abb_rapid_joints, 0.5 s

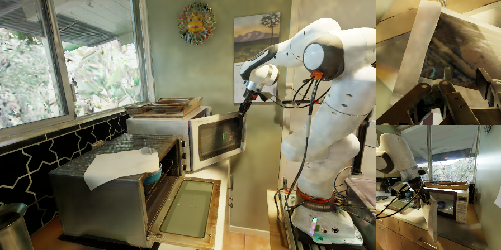R joints -69 -30 10 -138 26 125 -57, 303 -369 278, 37 -12 -92, 26 97 -2, 35. Camera 214 749 498, 35 -91 -24, -93 -35 -5
MoveAbsJ [-69.0,-29.7,9.8,-138.2,26.5,124.5,-57.3], vmax, fine, tool0;
g_MoveTo 35.5;

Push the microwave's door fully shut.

MoveAbsJ [-67.1,-14.8,11.9,-124.5,27.9,125.2,-60.8], vmax, fine, tool0;
g_MoveTo 34.7;
